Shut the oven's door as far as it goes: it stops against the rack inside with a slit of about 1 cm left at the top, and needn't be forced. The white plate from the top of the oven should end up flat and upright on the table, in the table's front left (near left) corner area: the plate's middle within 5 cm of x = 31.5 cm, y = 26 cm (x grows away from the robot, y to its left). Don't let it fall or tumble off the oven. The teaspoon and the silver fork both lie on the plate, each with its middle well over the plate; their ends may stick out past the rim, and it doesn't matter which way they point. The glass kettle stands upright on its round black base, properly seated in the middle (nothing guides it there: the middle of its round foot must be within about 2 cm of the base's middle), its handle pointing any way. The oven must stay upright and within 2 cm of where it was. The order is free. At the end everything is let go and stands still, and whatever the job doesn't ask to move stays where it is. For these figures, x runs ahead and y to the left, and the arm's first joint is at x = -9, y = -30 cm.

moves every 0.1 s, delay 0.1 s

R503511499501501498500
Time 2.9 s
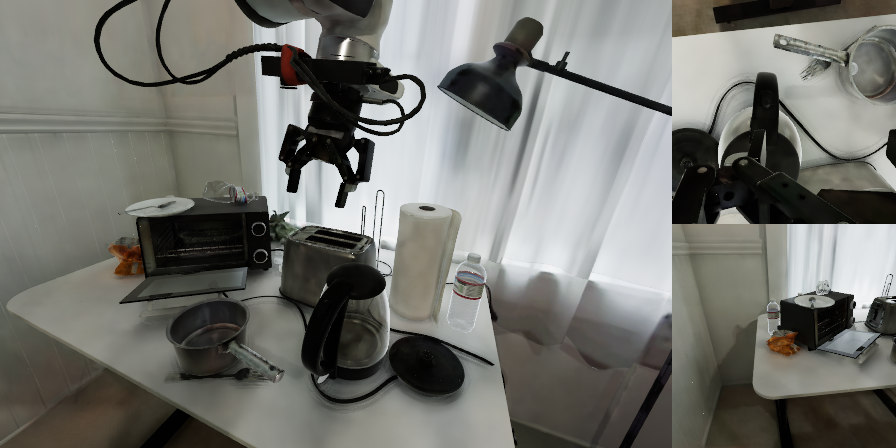C520 R490530351480597486414490550084e431441269

R506521499502502496500
R510535497504504494500
R513543495505505492500
R514544492504506492500
R514544491505506491493
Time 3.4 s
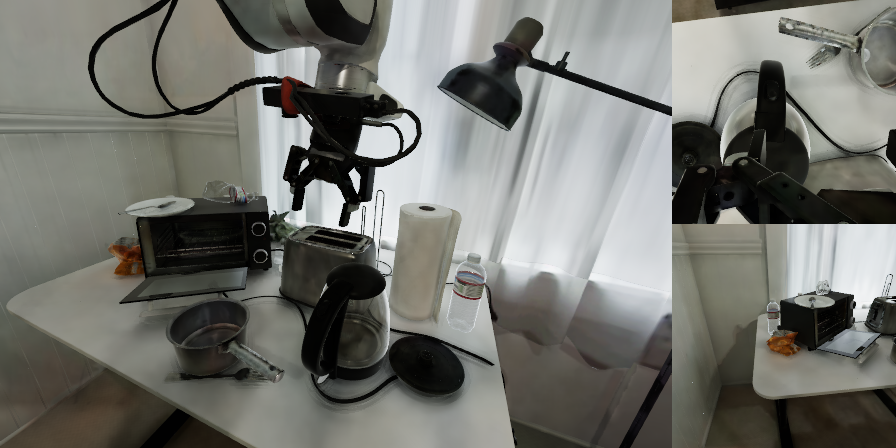C520 R493540352484598490415492551084e431441269

R513541491505506491493
R512537492504506491500
R511531492503505492500
R510525493503505494500
R509520494503504495500
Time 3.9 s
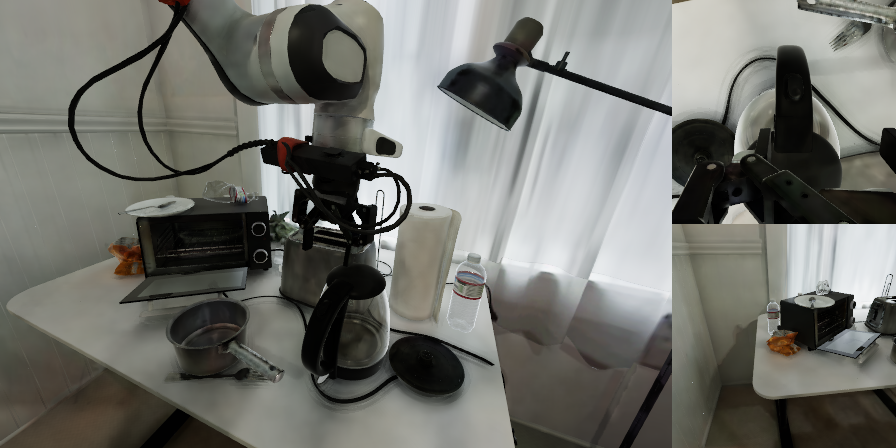C520 R496555350493600496417496556077e431441268

R509517495502504495500
R508514495502503495500
R508512496501503496500
R507511496501503496500
R507507496500502497500
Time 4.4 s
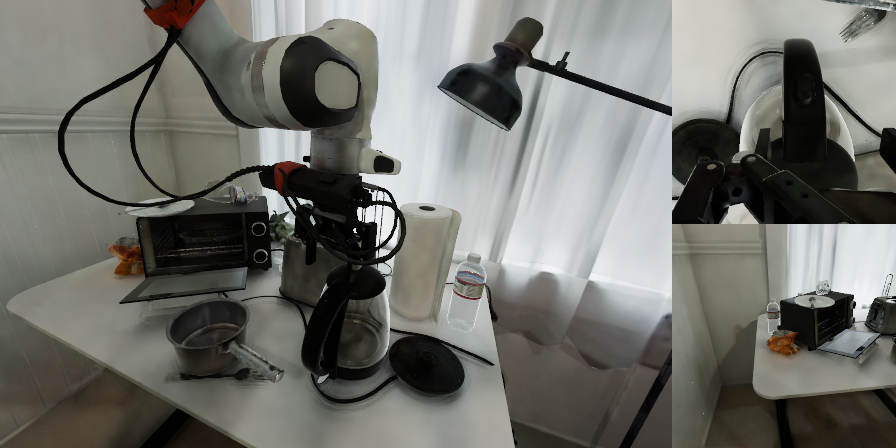C520 R498561350496600499419498558077e432441269

R507507496500502497500
R507508496501502497500
R507507496501502497500
R506506495500502497500
R506503496500502498500
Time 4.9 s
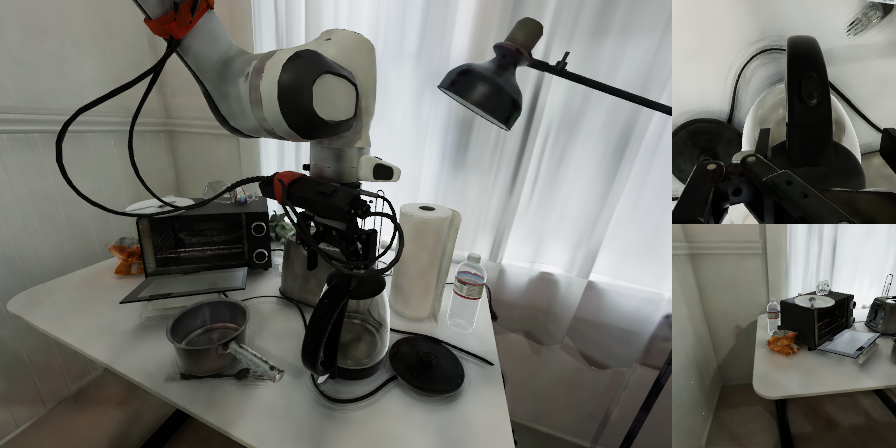C520 R499563349498600500419498559077e432441269

R506501496
R506501497
R505501497
R504501497
R502501498
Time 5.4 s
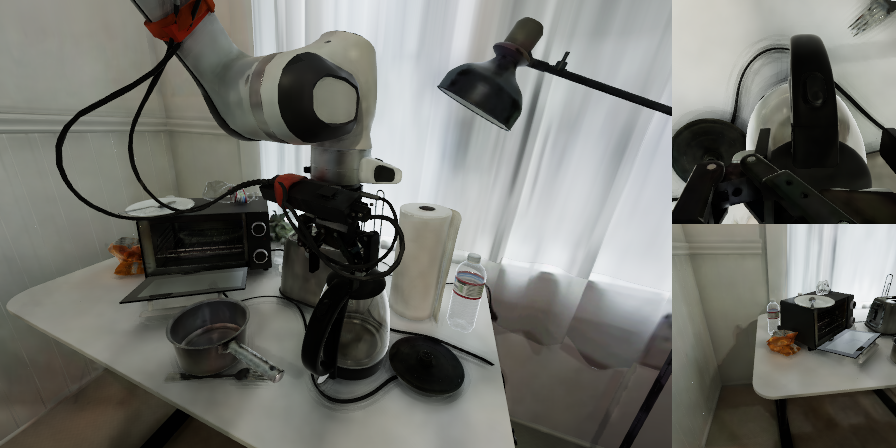C520 R500564349499600500420499560077e432441270

R501500499
hold
hold
hold
R500508500
R500517501
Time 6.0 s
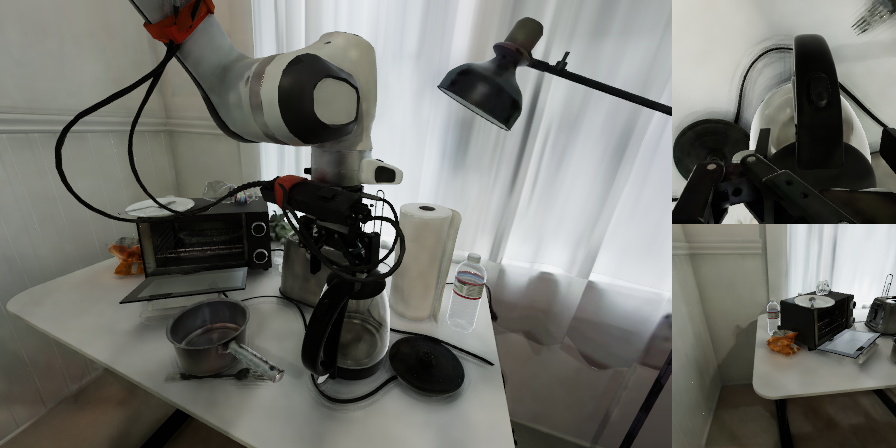C520 R500564348500600500420500560077e433441270

R500528502
R501536503
R501538504
R501536505
R500527505
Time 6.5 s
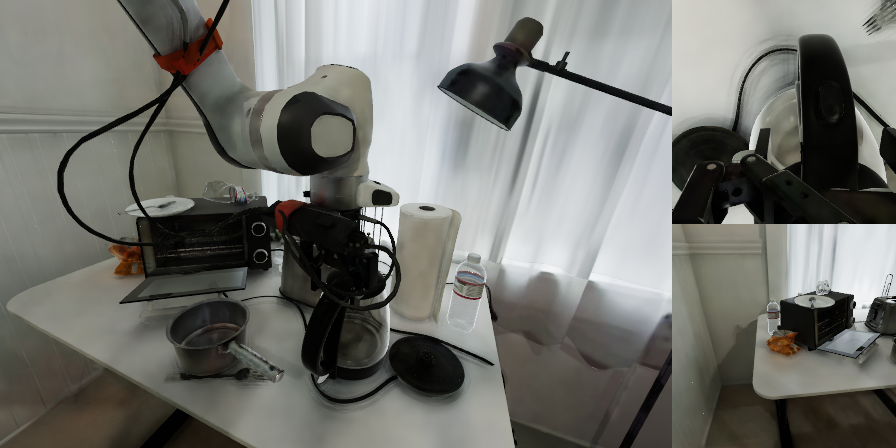C520 R500574348501600500420501560077e435442275

R499519505501499501500
R498510505
R497504505
R496501505
R496500505
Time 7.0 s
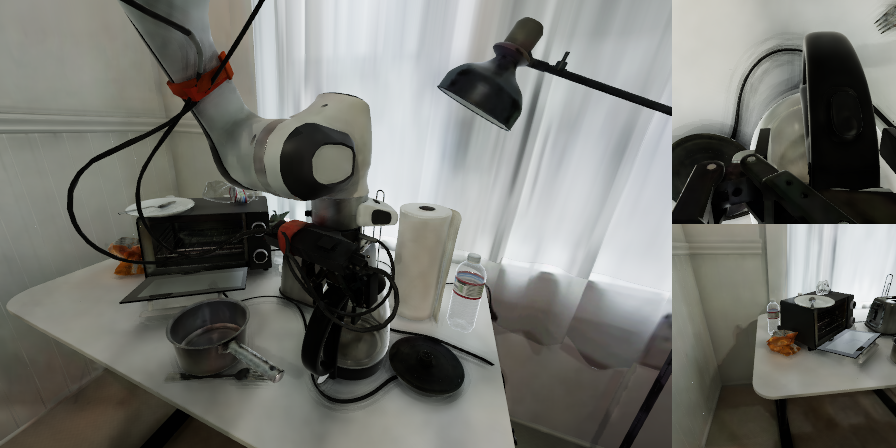C520 R501580349502600499420502560077e438443279

R496500504501498502460
R497499503500498502460
R498500502500499501460
R500500501500500501460
R500500500499500501460
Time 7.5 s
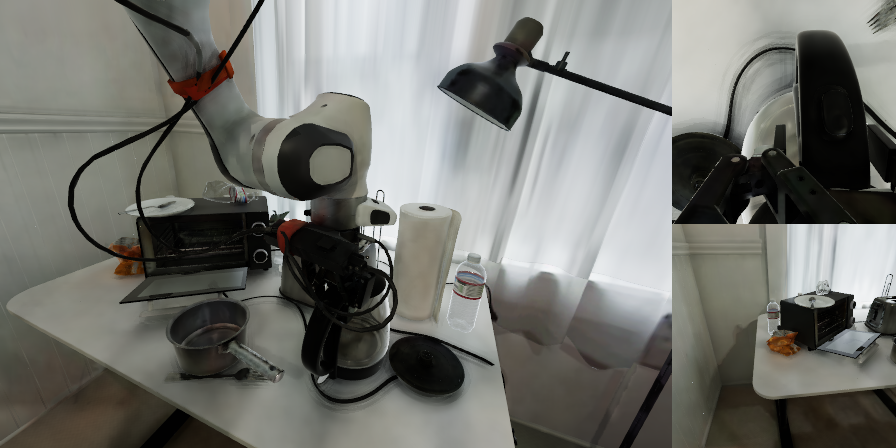C520 R500580350500600500420500559052e438443280

R501500500499500500460
R501500500499500500461
R501500500499500500461
R499488499499500500461
R497476499
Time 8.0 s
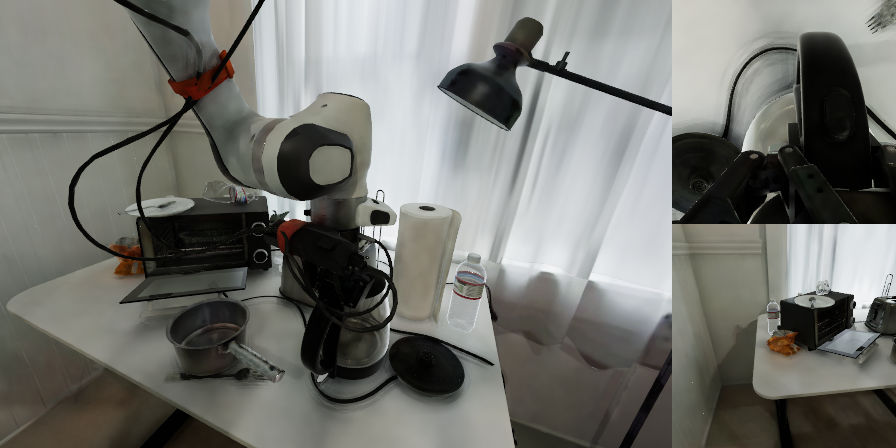C520 R500580350500600501420500559039e438443279

R495461498
R494447498
R508440495
R523438493502501497490
R538450490502502497490
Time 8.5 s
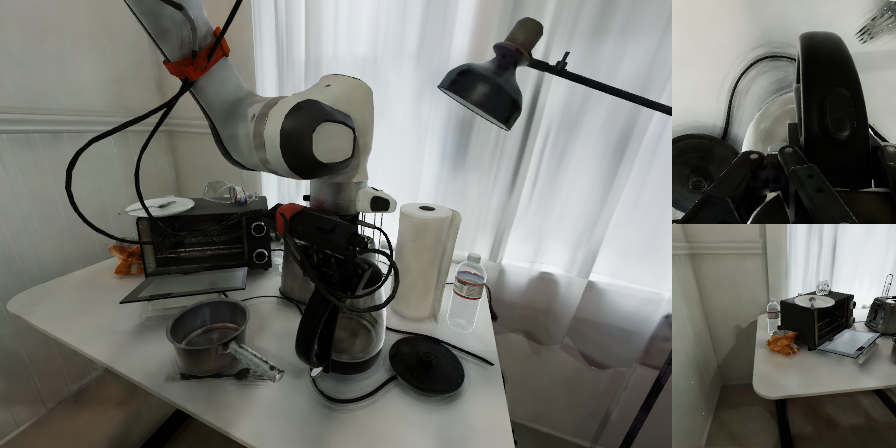C520 R499573349497600498419499558039e436442276

R549464486502501497490
R549476486501501497490
R551483486
R552486489
R549487493
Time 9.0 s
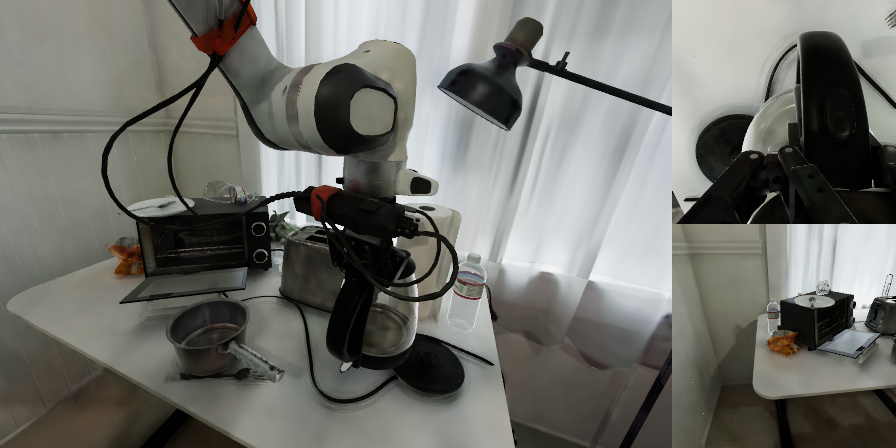C520 R513567344499600499420499560039e437442275

R550487494
R547486496
R544485497
R534484499
R529485500
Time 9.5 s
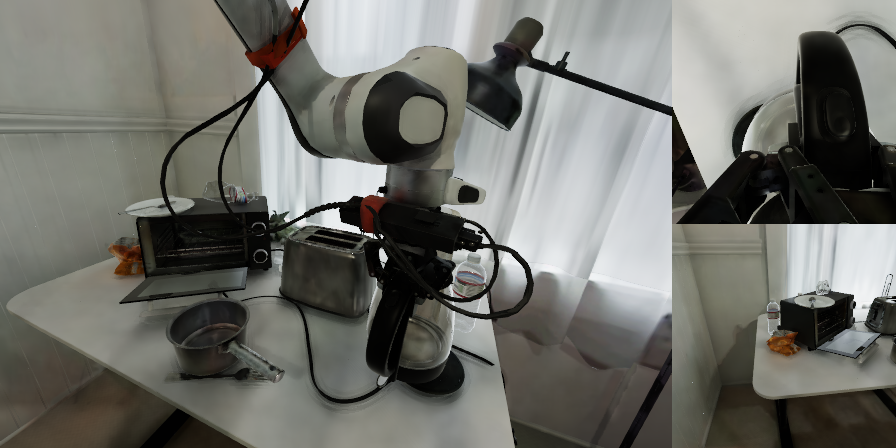C520 R527568340499600498420501559039e443444280

R525486500
R522486500
R520486500
R517487500
R515488501
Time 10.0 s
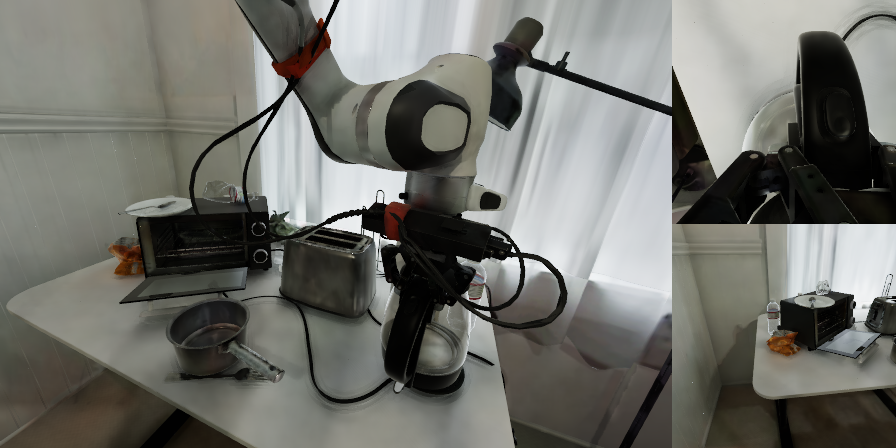C520 R533570339499600498419501559039e447446284

R513488501
R512488502503500499490
R511488502503500499490
R511487503503500498490
R511486503503501498490
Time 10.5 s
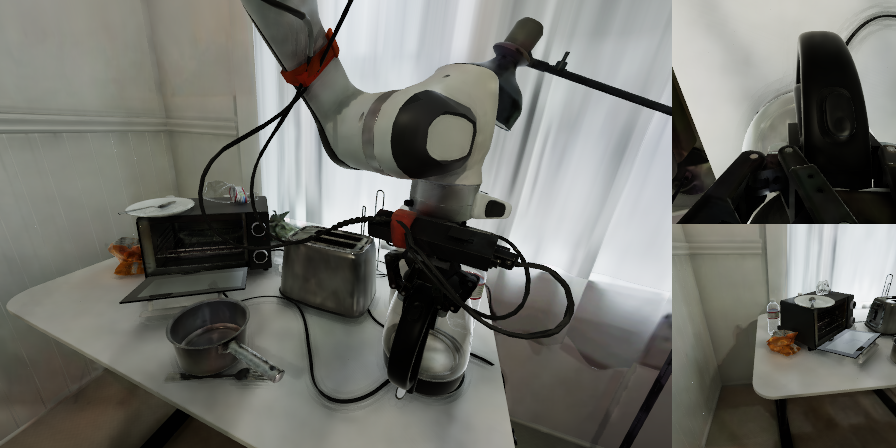C520 R534572338498600497419500559039e448447286

R511485503503501498490
R511483504504501498490
R511482504504501497490
R511482504503500497490
R511482503503500497490
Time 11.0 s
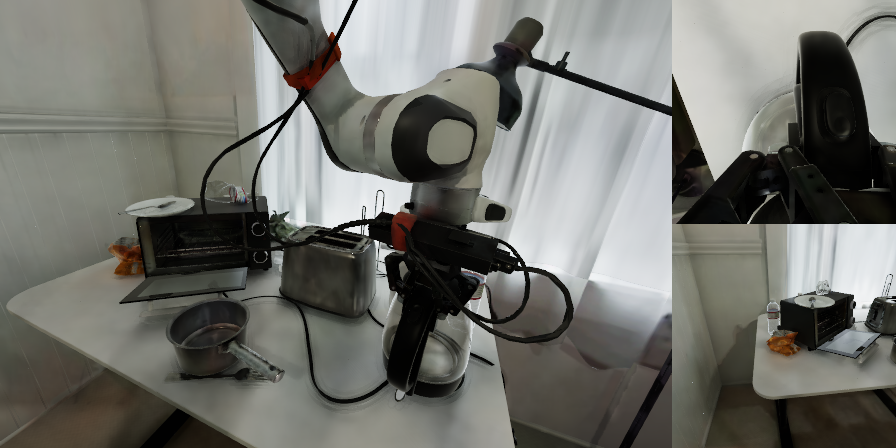C520 R535573338497600497419500559039e449448286

R509483503503500498490
R505487501503500498490
R500491500
R496496500
R494500501
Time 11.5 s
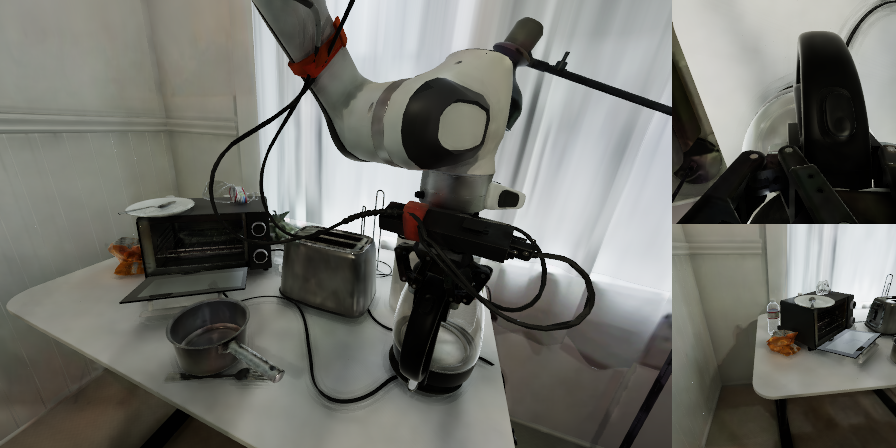C520 R539568339500600500420500559039e448447285

R494503500
R495504499
R497502499
R500501499
hold
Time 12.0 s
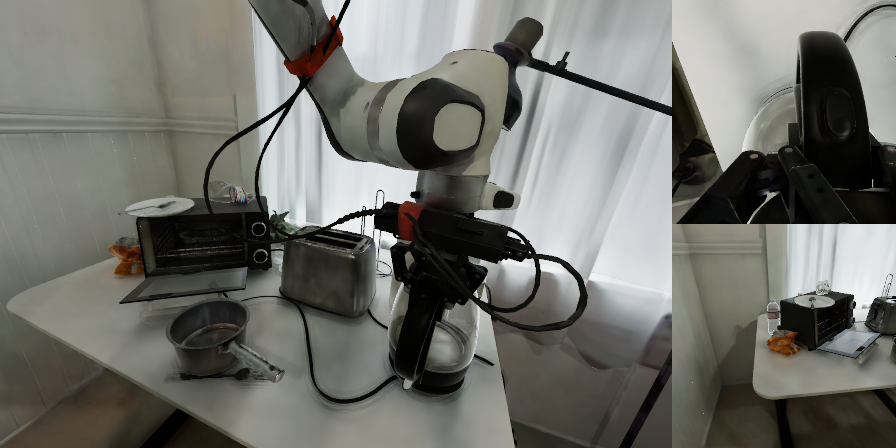C520 R537569339499600500419500559039e448447284

R502499500
R502499501
hold
hold
hold
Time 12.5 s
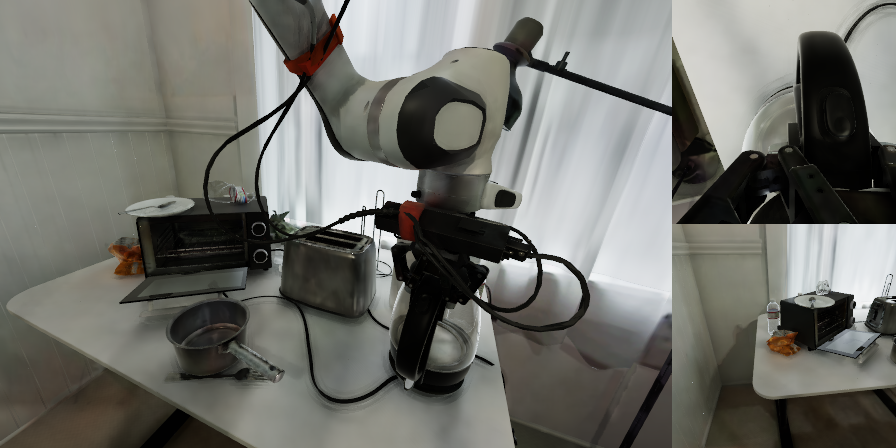C520 R537569339500600500419500559039e448447284

hold
R500506502
R501512503
R502518505
R504522506
R505521505
R506519504
R506514503
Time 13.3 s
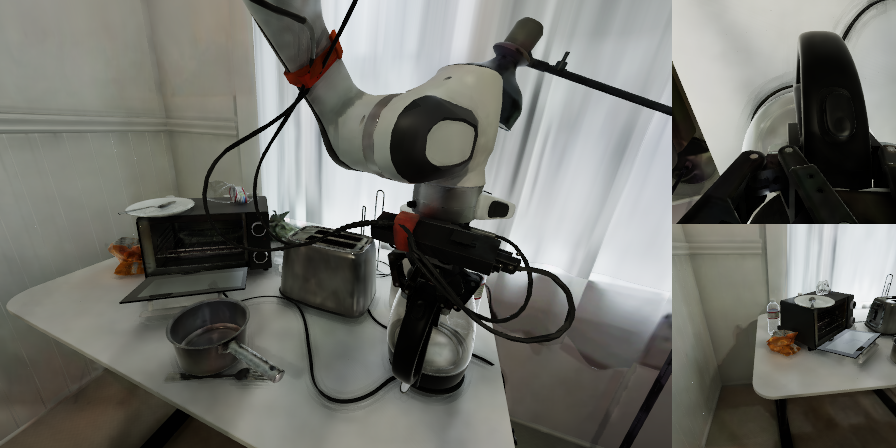C520 R536573340500600501420499560039e449447286

R506509502
R506505502499500500528
R505506501498500500528
R505505501498500500528
R502509498498500502521
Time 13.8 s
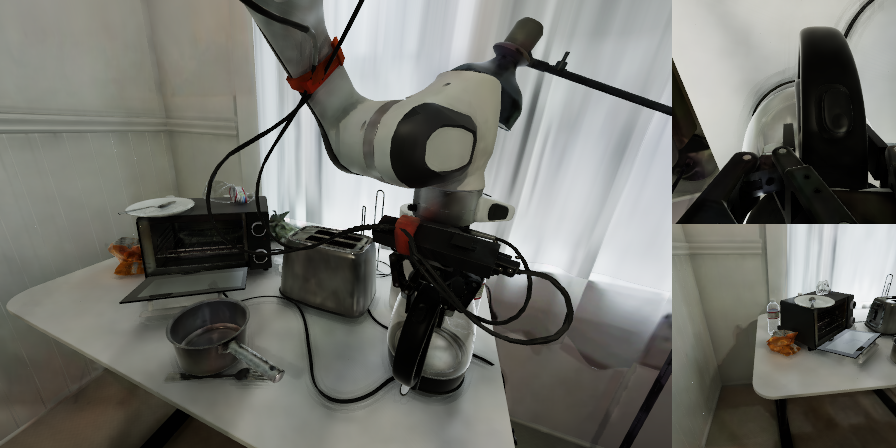C520 R538573341502600502420500559050e450448287

R498512496497500502513
R497513495497500503505
R497511496497500502500
R498507497
R499502499
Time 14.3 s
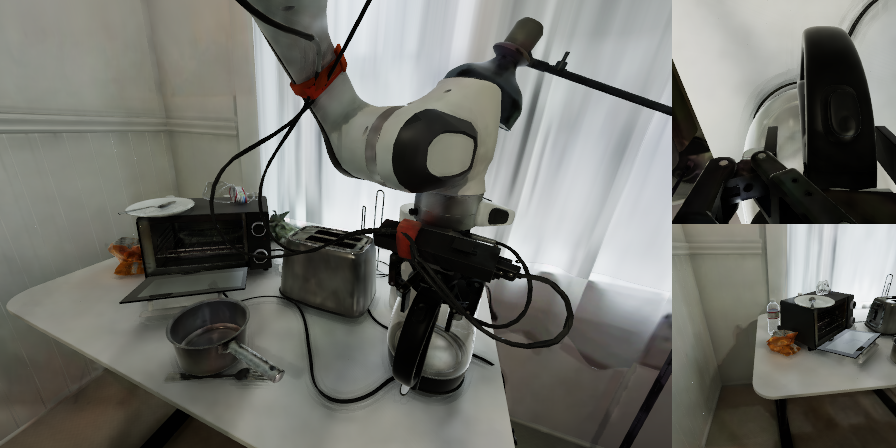C520 R538576341500600500420500560067e450449288

hold
R500497500
R499497500
R499498499
R499487499
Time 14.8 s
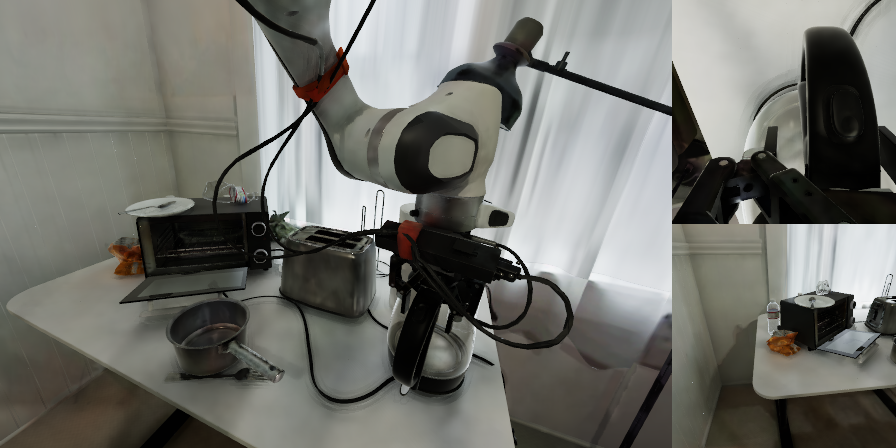C520 R538576341500600500420500559067e451449289

R499475499
R498455499
R498438498
R480432503501498497500
R463434509502496495500
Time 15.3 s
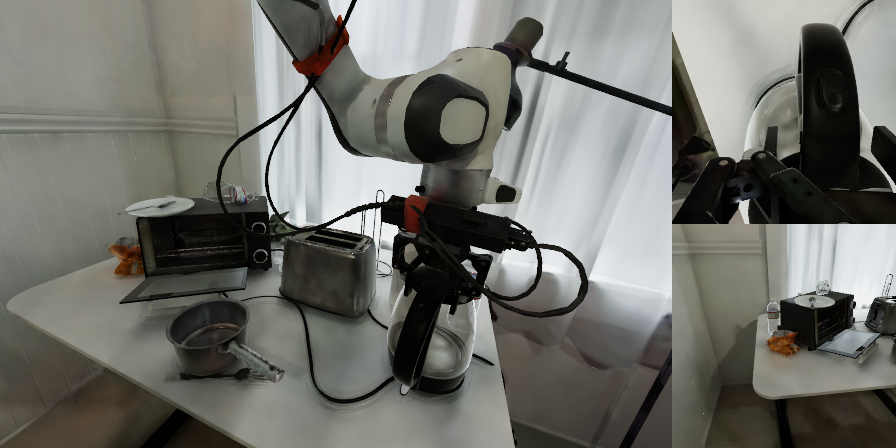C520 R539565342499600500419500558067e448447285

R437456518503493493500
R417478525504491492500
R404496527505489491494
R402504528506488489494
R404507527507488488493
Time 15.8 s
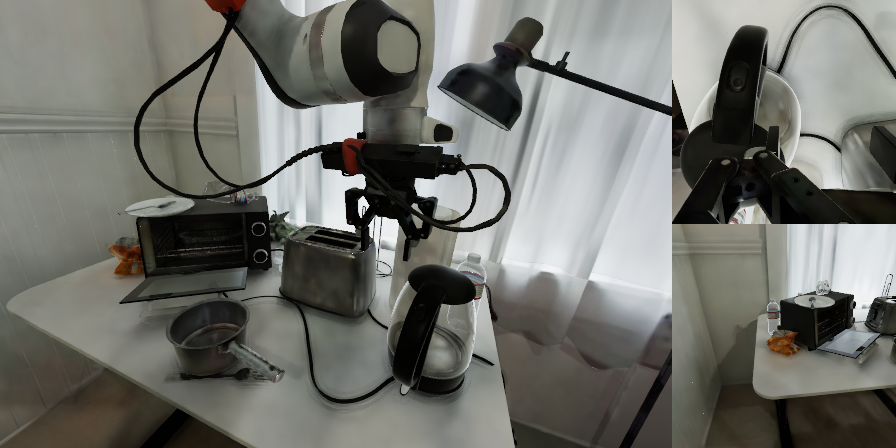C520 R517551351506600502412504548063e435442272

R406505527508488487500
R408504527509487487500
R409503527509487487500
R410502527509486487500
R411502527510485487500
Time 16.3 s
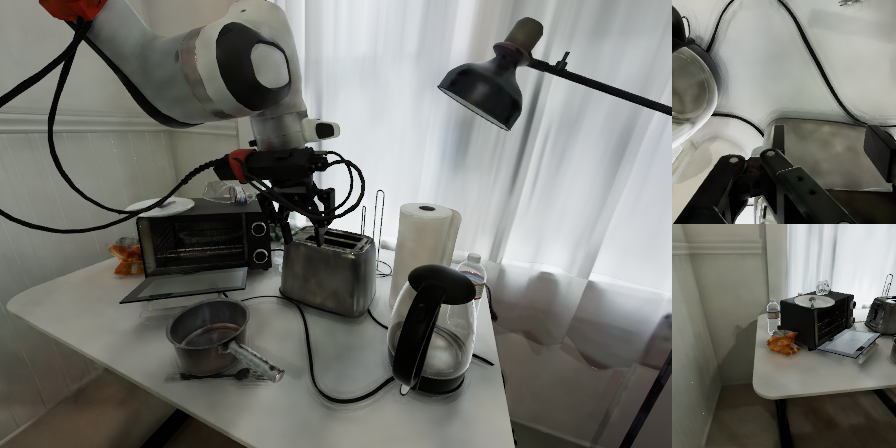C520 R483553364519598509406515531058e424440262

R411502528511482486494
R412503528511481485494
R412503528511478484493
R412503529512476483500
R414502529513474482500
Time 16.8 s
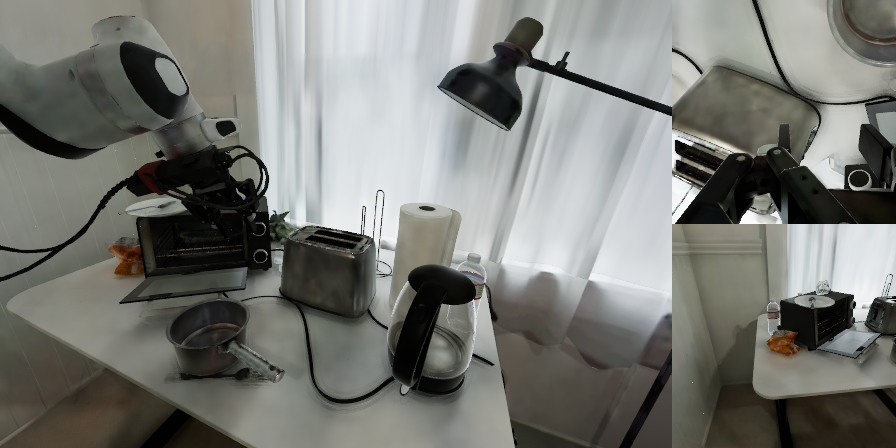C520 R450553377533591524406532509050e416441258

R416503529513473482500
R423504527512472482500
R427505527511471482500
R432505528511471483495
R433505528510470484495
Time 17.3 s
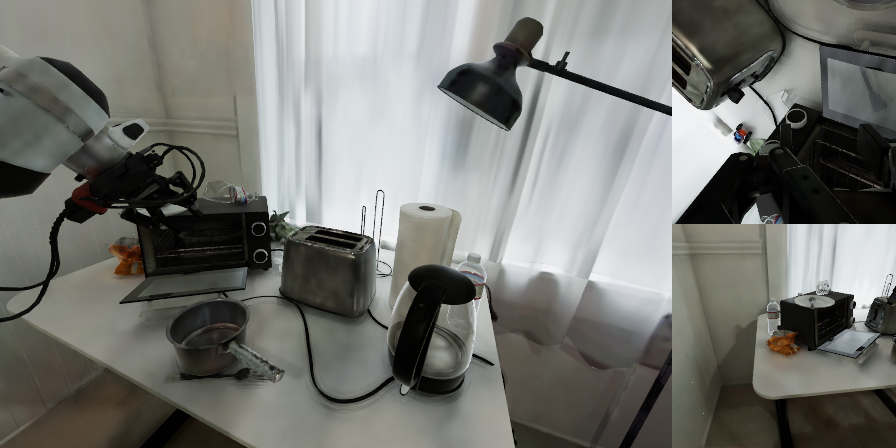C520 R418553389545573552423561481048e407442261

R435506527509470485495
R436507525508470485500
R438507523508470484500
R438507522508471484500
R437508522507471484500
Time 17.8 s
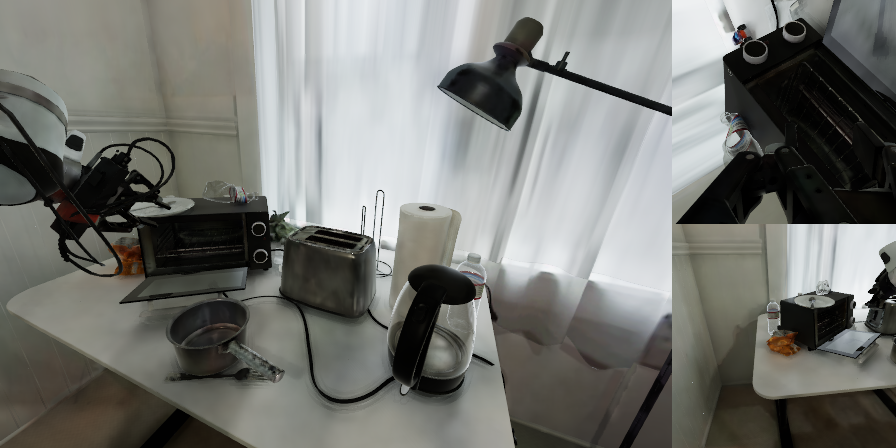C520 R399552398538555575451580466043e405443268

R436510521506471484500
R439513521505472486495
R443516521504473487495
R453520522501477489500
R459524522499481491500
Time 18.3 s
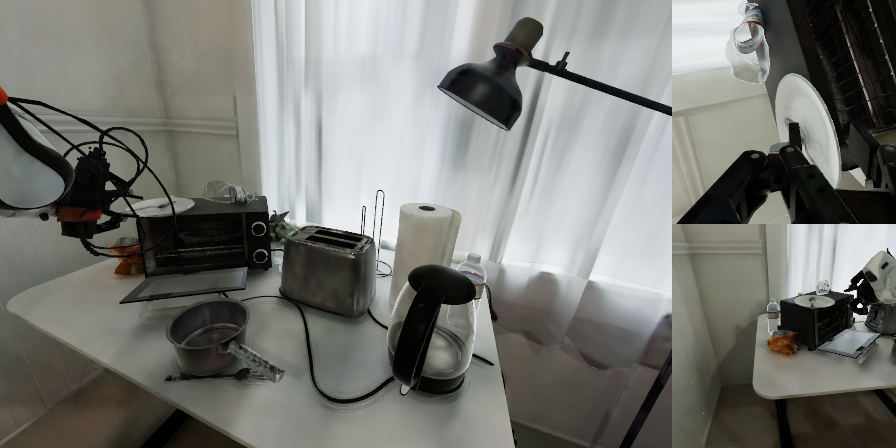C520 R380550407521536591485593467038e415443283

R469525517497487494500
R477526513496491497500
R484523505495494499500
R486519499496495500500
R488514494496496500500
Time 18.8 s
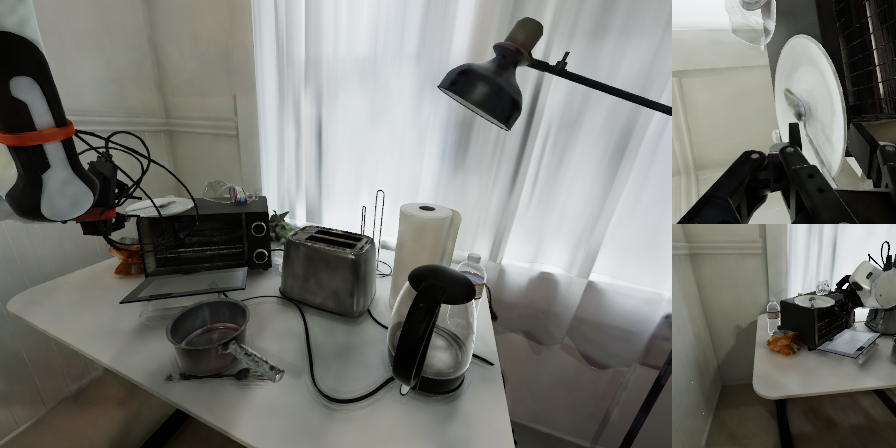C520 R374554416513533593494594467038e426448298

R488512492497496499500
R488510491497496499500
R489510490497496499500
R491510491498496499500
R495509493498497500500
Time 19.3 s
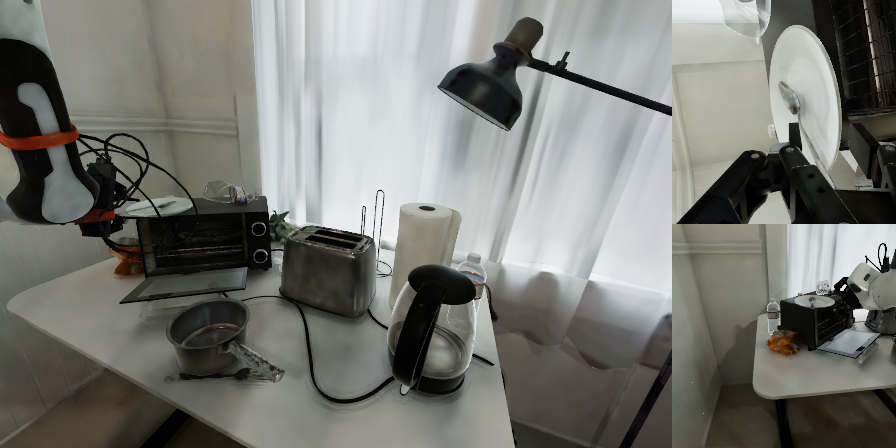C520 R372555415512534593495594466038e427449300

R499507495
R501504497
R501502499
R500500499
hold
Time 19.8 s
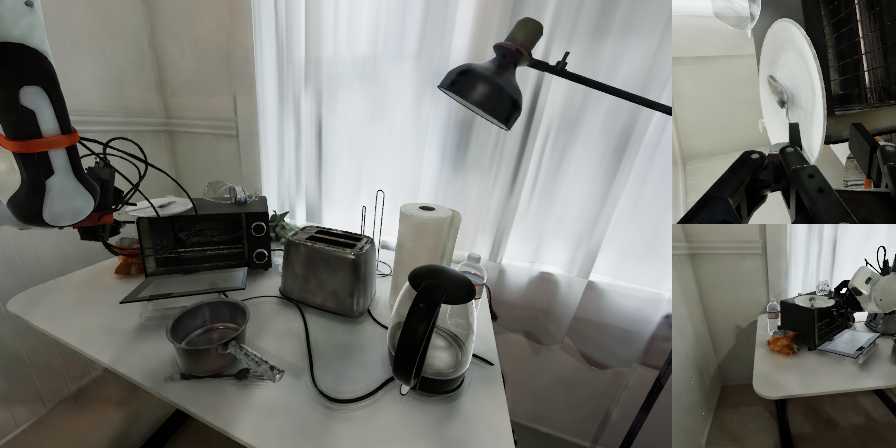C520 R371558414510536593497593464038e427449301

hold
R501498500
R501498500
R501498500
R501498500
R501498500
R501498500
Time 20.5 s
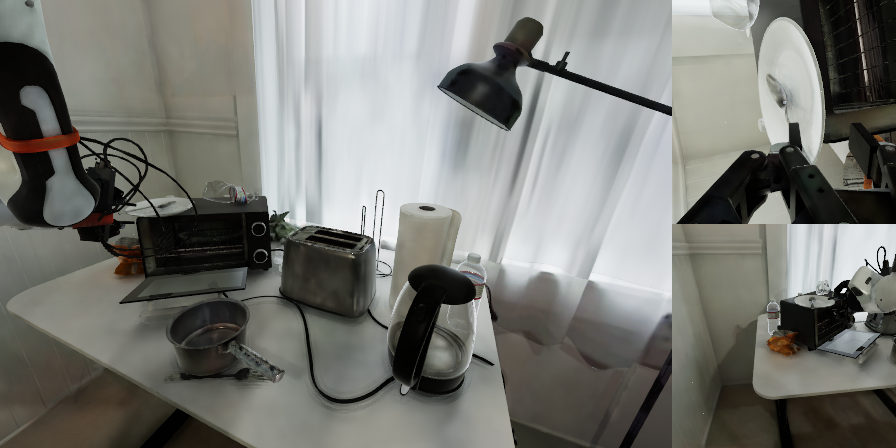C520 R371558414510536593496593464038e427449301

R501498500
R501498500
hold
hold
hold
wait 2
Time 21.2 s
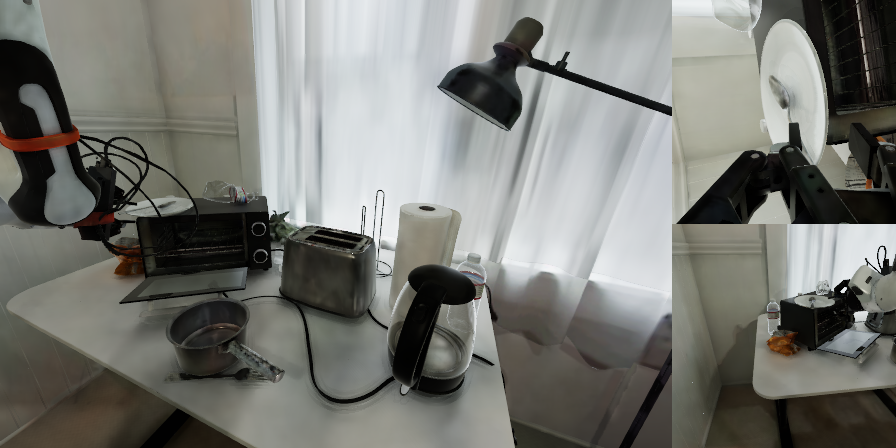C520 R371557414510536593496593465038e427449301

hold
R500504508
R501508516
R502513525
R502517532
R500519530
R497519525
R495516517
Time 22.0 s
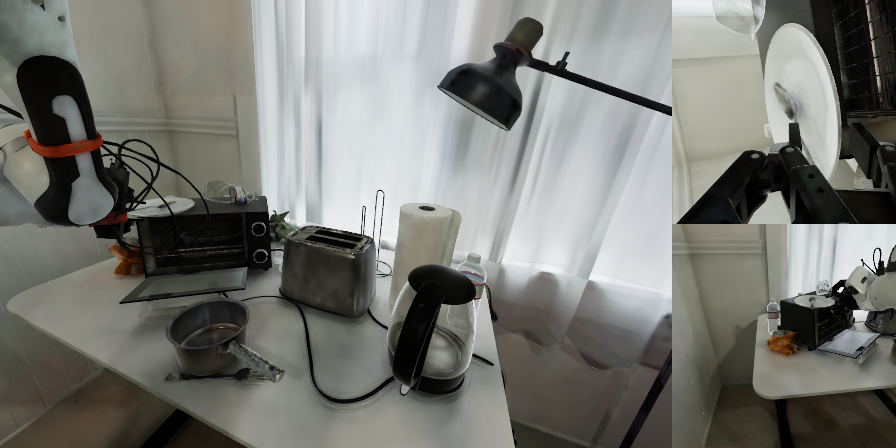C520 R373558420508535593495594465038e430452305

R495512512499501497500
R495509509499501497462
R496507507500501496462
R497507507500501496466
R498508506500501496474
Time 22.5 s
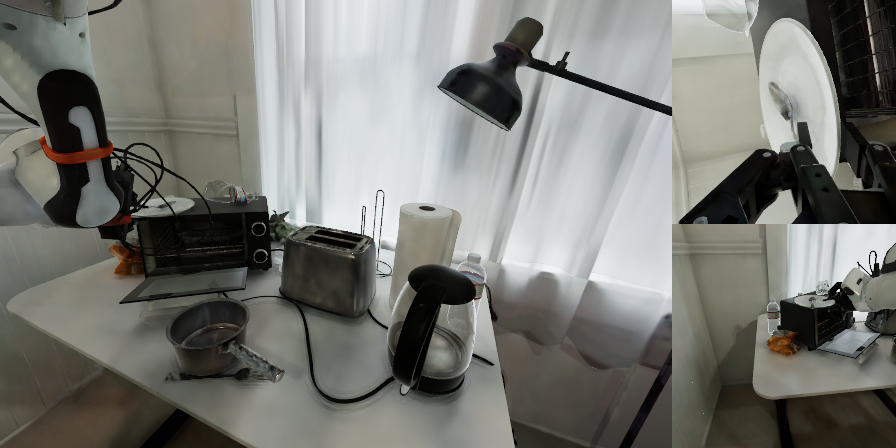C520 R372560422508536593494593464022e432454308

R499508506500501497483
R499506505499501499491
R500505503
R501505500
R501505498
